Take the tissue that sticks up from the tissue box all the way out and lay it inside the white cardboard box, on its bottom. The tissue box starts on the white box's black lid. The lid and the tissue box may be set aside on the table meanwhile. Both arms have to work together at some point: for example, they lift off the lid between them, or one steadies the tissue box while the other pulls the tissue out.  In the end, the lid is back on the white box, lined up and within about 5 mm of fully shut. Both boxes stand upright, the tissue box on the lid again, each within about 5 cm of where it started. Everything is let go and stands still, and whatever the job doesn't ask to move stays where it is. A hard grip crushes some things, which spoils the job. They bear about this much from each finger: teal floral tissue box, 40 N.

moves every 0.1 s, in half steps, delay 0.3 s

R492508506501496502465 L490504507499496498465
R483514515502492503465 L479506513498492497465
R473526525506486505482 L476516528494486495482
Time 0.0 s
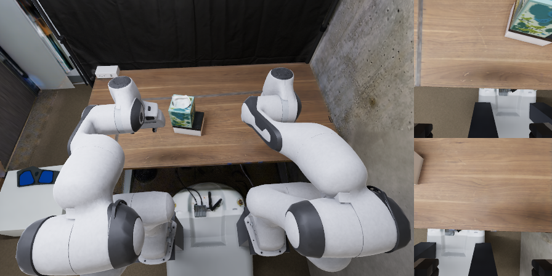C560 R558704387500600501600500507079e565619272 L431705380500600499600500507079e440618267

R470530530508484507500 L481522539492484493500
R462536533510478510505 L488532551488478491507
R456540538512472513500 L490536557488472487500
R454540539513470515500 L493536558486470488500
R460540537512470513500 L499534556486470488500
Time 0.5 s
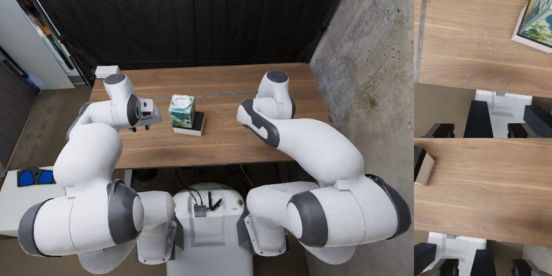C560 R551710393495600507598503521044e567616279 L427709386506600494598496522043e439615279

R462534533514470512500 L502532550486472488500
R462534533514472512500 L501530549488472487500
R464534532512472513500 L502530546488470487500
R464534532512470513500 L506530545486470488500
R465530533512470513500 L506530545486470488500
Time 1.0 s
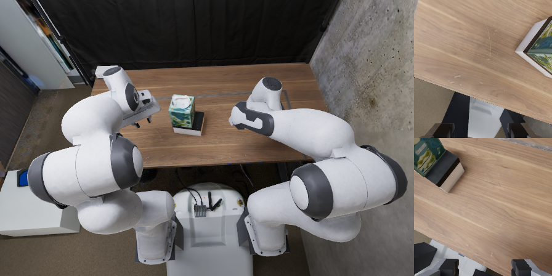C560 R540719402481597515587509548044e569613293 L426719400520597485587490548043e436613303

R464530532512470513500 L506530548486470488500
R465532533513470515500 L506530545488472487500
R465532533515470514500 L506530545488472487500
R463532534514470512500 L509532546488470487500
R462532533514470512500 L509532546486470488500
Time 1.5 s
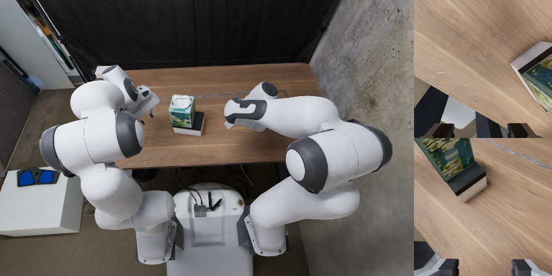C560 R532727408467593518571512570044e568613308 L427726410533593482571488570043e434616319

R463534534512470513500 L510534547486470488500
R463534534512472513500 L511534549486472488500
R460536537512472513500 L512536551488472487500
R456538538515470514500 L514538552488470487500
R456542538514472512500 L518540554488470487500
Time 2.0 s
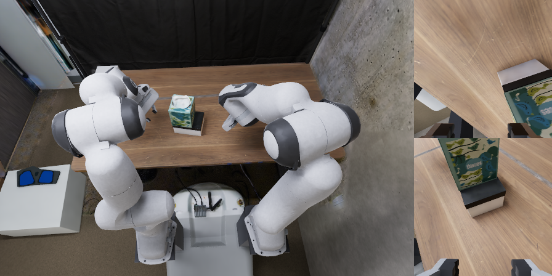C560 R522735416452586517547509588044e557615323 L430735421548586482547492588043e431622335

R456540538511474512500 L519540553489474488500
R469528528508482507500 L514528539491484492500
R475524523504490505500 L514524529496490495500
R476520518502494503500 L515520524498494497500
R474524519502496503500 L516524525499494498500
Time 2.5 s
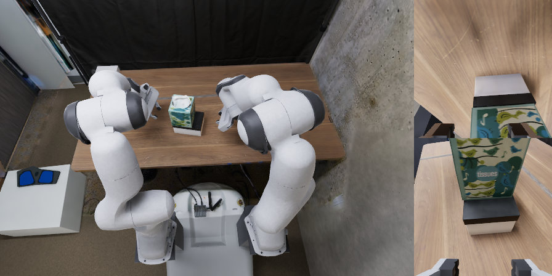C560 R510746425439578512522502598044e544622337 L434746435561578487522499597043e429632349

R481522519504498502500 L514524522
R485514513502498503500 L509516518499496498500
R490510510 L508512514
R493508508 L506506511
R494508505 L506506505
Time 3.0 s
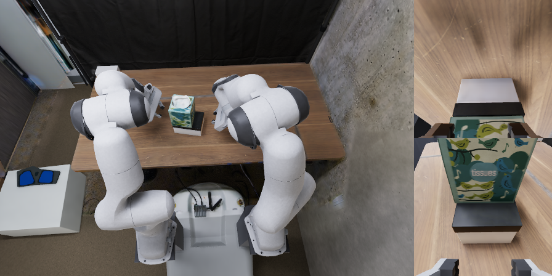C560 R505750429437577511518500598044e539626343 L437750439563577489518500598043e429636354

R492508506 L510506503
R490512507 L512510503
R489514508 L514512505
R492510506 L509510506
R498504504 L504504505
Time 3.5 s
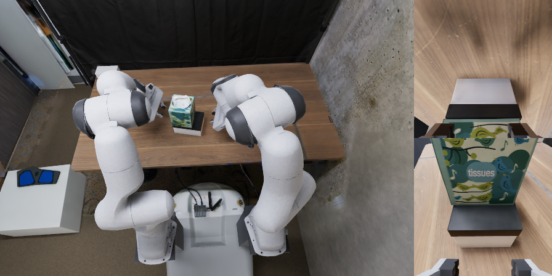C560 R503752430437577511518501598044e538628344 L439752441563577489518500598043e429638355

R501500502
hold
hold
hold
R484520502500498500500 L515522497
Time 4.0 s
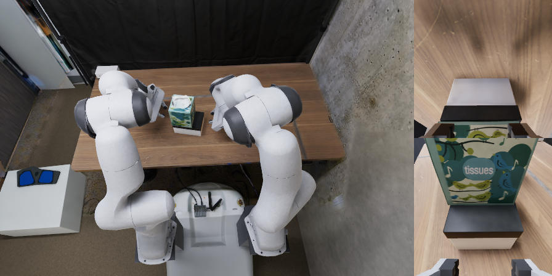C560 R502753431437577511518501598044e536630346 L440753441563577489517500598043e429639356

R468540501 L531540492
R462552506 L537550490
R469544508 L531542495
R476522508 L520522497
R479512505 L519512496
R481506504 L519504496
R481502504 L519500496
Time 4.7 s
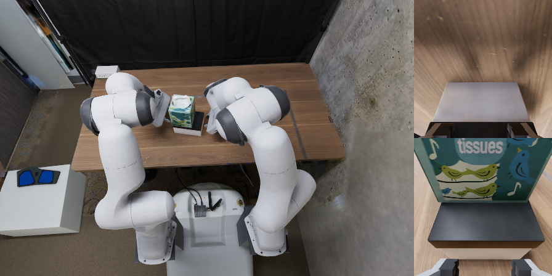C560 R495762431436577510517501599044e531635350 L447762440563577489517500598043e431641359

R482502503 L516498495
R478500504 L520498493
R481496504 L521494495
R481492504 L521490495
R481482501 L521480495
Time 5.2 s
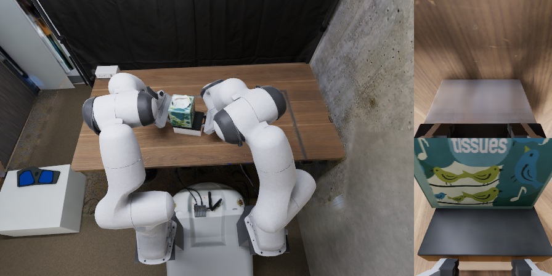C560 R492763432437577511517500599044e530636351 L450764440563577489517500599043e432642359

R481474501 L520472493
R480464500 L520466490
R482462499 L520466490
R482466499 L520470490
R482470499 L521474492
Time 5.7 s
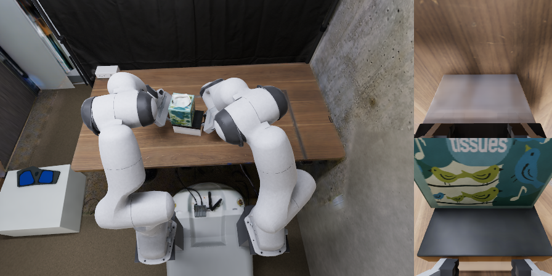C560 R492760432437577511517500599044e530635350 L450760440563577490516499599043e432640358

R480482500 L520484490
R482490499 L520494490
R482494499 L520498490
R481494501 L520498493
R481494501 L521496495
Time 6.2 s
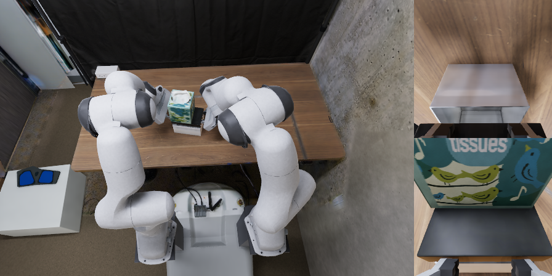C560 R492755432437577511517500599044e532632347 L450755440563577490516499599043e433637355

R481494501 L521496495
R481494501 L521496495
R481494501 L520498493
R480494517501498502500 L520498507498500497500
R478494534501496502500 L519498523498498497500
R478494558498492501500 L519498543498494497500
R479496570497490502500 L521498552498492497500
R480496574497488502500 L520498555498492497500
R481496571498488504500 L522498553498492497500
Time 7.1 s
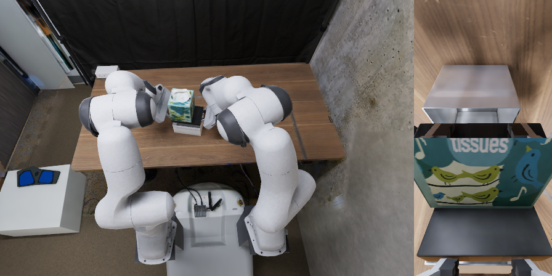C560 R491755438438577510515499599044e532635350 L450755444563577492514499599043e432639357

R480496564498490501500 L522498546498492497500
R480496564498490501500 L522496546499490498500
R480496567498488501500 L521498549499490498500
R480496564497488502500 L521498549499490498500
R479504560497490502500 L522504546499492496500
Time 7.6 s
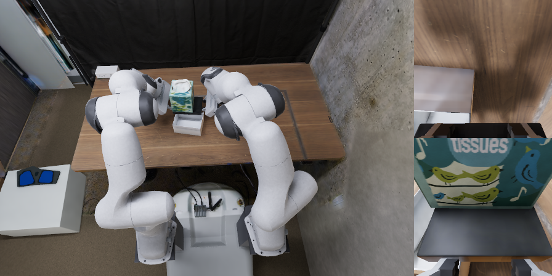C560 R492755454437577505506499600044e531643359 L450755457563577497505500600043e432646363

R478508558498490501500 L520508545499492496500
R476520555498490501500 L519520543499492498500
R479526553498490501500 L522526541499492498500
R480536544497492502500 L523538535499494498500
R478542541497492502500 L522544533500494497500
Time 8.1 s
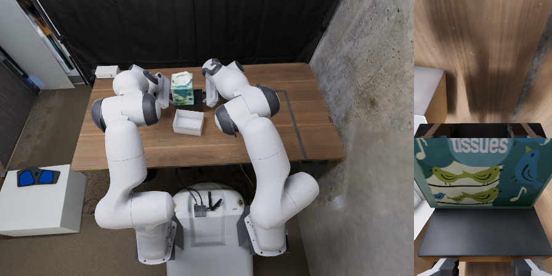C560 R492757471436577499497499600044e532656369 L450757469564577503496500600043e432653367

R478546534 L521546532
R479540528 L520540530
R479520515 L520520520
R479516508 L519516513
R478518504 L519516509
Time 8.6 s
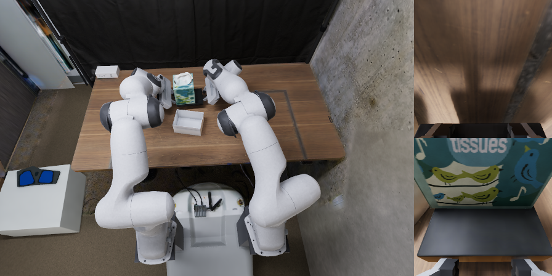C560 R492769482436577495491500600044e535675378 L450769479563577507490499599043e432666373

R479524505 L520522507
R480520503 L520518507
R478510501 L521510505
R479508498 L520508503
R479510498 L520510500
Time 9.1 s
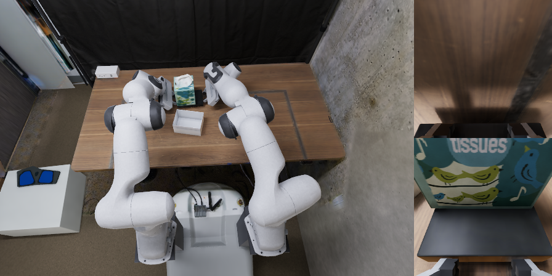C560 R492774484436577494491500600044e536683380 L450775481563577507490499600043e432673376

R480512497 L521510502
R480512497 L521510502
R479506498 L521506502
R479502498 L520500500
R479502495 L520500500
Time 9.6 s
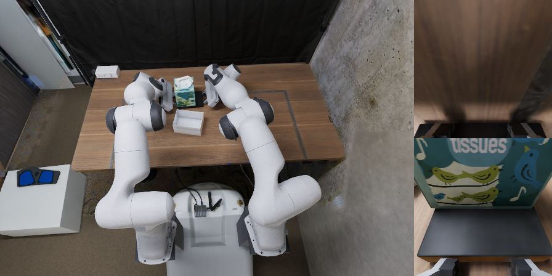C560 R492778485436577494491500600044e537686381 L450778481563577507490500600043e432676376

R479502495 L520500500
R479502495 L520500500
R479502495 L522500499
R479502495 L522500499
R479502495 L522500499
R479502495 L522500499
R498502497 L502500499
R517502500 L482500496
R530492500 L479476495
R537482500 L478450497
R526470495 L489428496
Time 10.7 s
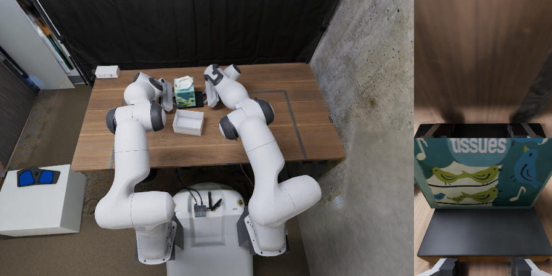C560 R492778485436576494491500600044e537686381 L449779481564577506490500600043e431675376

R516470495 L492428493
R515476497 L490440493
R515478497 L491438492
R515478497 L491434492
R512478496 L494432492498500504500
